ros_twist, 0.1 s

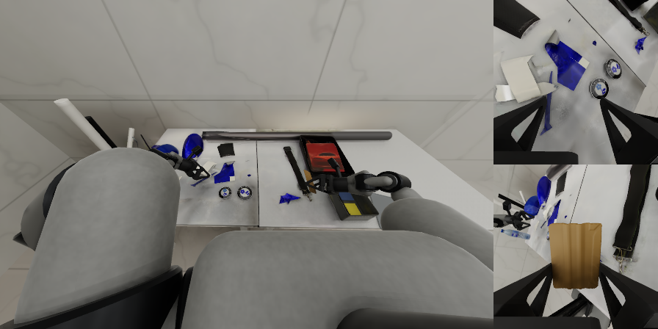R 422 -226 143, 41 70 -59, 27 -71 -65, 72. L 533 284 104, 25 -61 -75, -74 -62 26, 88. Base. Camera 64 60 648, 69 0 -72, 0 -100 0

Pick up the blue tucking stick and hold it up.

right_twist: {linear: {x: -0.031, y: -0.080, z: -0.021}, angular: {x: -0.39, y: 0.14, z: -0.08}}
right_gripper: {position: 0.061}
left_twist: {linear: {x: 0.024, y: 0.079, z: -0.044}, angular: {x: 0.43, y: -0.05, z: -0.09}}
left_gripper: {position: 0.090}
cmd_vel: {linear: {x: 0.000, y: 0.000}, angular: {z: 0.00}}
